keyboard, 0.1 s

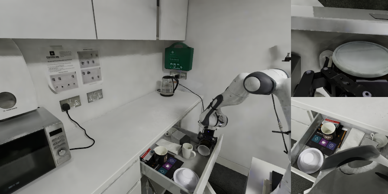R 464 780 911, -13 98 -12, 83 4 -56, 86. Camera 612, -1 36 93, 100 2 0

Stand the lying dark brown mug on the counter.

> a2 r19 x40
